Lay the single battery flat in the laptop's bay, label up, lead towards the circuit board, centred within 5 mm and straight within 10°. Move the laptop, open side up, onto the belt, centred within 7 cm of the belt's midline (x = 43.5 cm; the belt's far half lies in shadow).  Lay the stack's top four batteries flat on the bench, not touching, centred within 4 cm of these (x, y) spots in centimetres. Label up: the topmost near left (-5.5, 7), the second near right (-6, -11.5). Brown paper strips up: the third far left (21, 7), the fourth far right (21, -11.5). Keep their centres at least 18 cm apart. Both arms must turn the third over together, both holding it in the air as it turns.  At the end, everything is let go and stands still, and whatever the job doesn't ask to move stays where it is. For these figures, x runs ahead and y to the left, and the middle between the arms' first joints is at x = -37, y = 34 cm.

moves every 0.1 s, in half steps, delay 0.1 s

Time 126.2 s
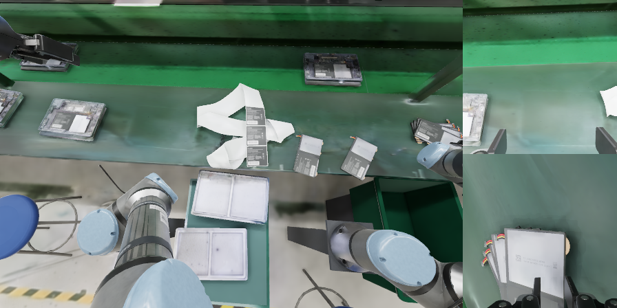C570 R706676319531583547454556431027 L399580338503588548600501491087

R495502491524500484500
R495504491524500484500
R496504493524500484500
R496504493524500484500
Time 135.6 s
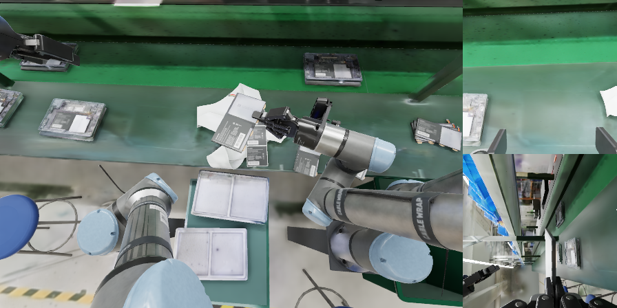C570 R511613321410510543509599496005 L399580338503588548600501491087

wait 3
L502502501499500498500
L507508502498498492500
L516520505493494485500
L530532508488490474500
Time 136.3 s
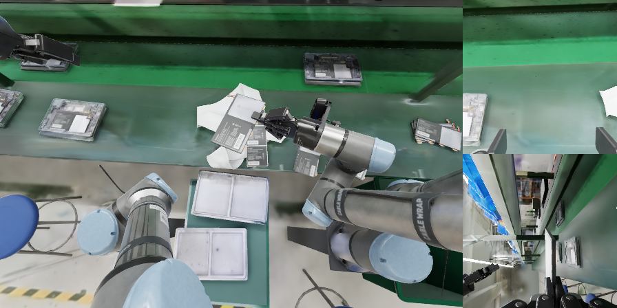C570 R511613321410511543509599495005 L400581338504588547600500492087

L543544510481484464500
L556556512473480454500
L571566512466474444500
L583572512458470438500
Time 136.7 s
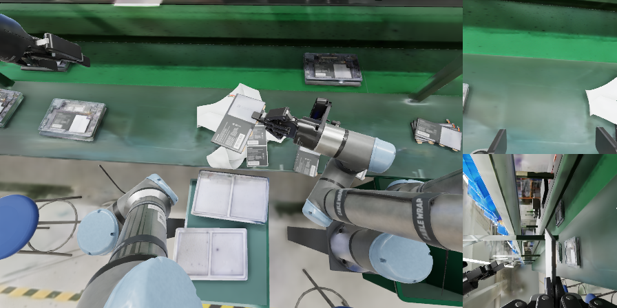C570 R511613321410511543509599495005 L405586340515590540599483499087

L597578508450464432500
L608580504438458427500
L619580499429454426500
L627576492416450425500
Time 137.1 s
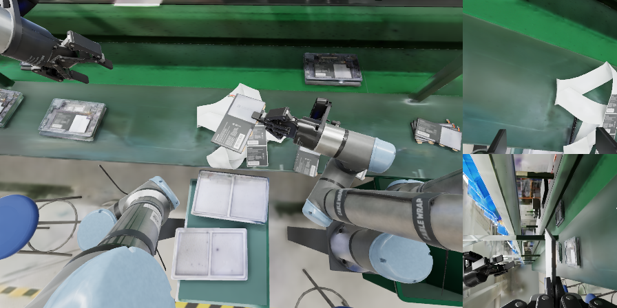C570 R511613321410511543509599495005 L417596341537590525588458521087

L634570486407448428500
L638564480395446432500
L642556477384444437500
L642548473375444442500
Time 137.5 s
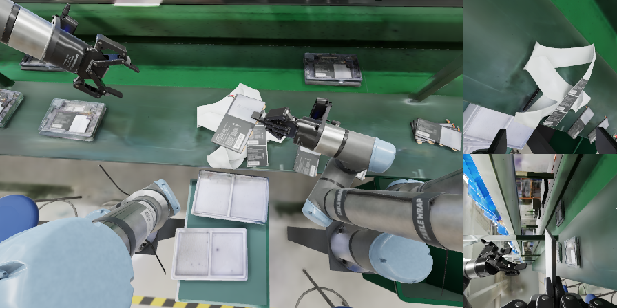C570 R511613321410511543509599495005 L433605339561580501565450557087

L642540471368446451500
L637532470359448457500
L634524471353452466500
L628518475350456475500
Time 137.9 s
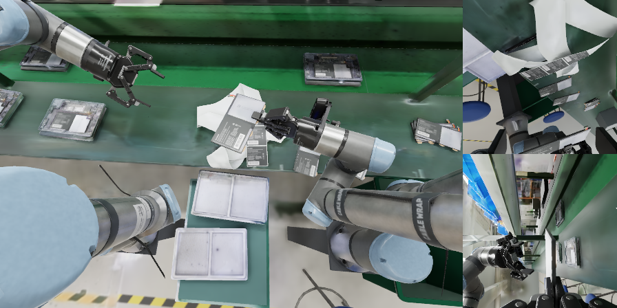C570 R511613321410511543509599495005 L450610335578558478540481590087

L623514477346462482500
L616510481346466491500
L609510485348472496500
L603510489352478502500
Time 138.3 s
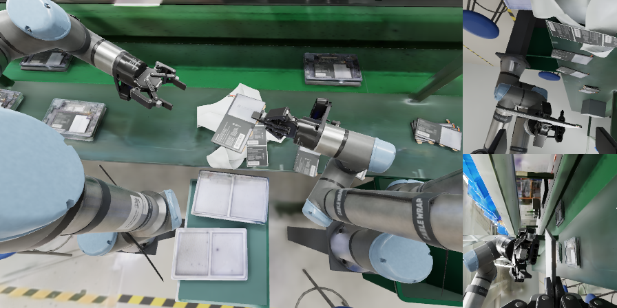C570 R511613321410511543509599495005 L465612333587532462525538589087

L596510493358484506500
L589512498363488511500
L582512500372492512500
L574514502383496513500
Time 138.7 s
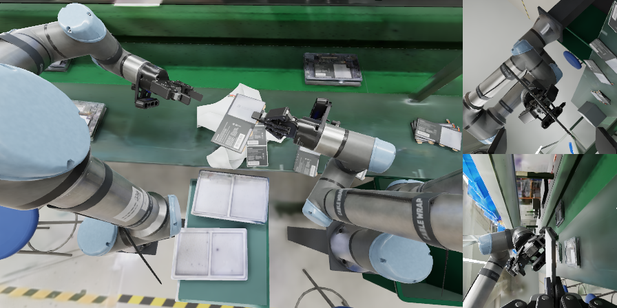C570 R511613321410511543509599495005 L476613332589509456518582554087

L566516505393498514500
L556516506408500514500
L547516504423500513500
L537512503438502511500
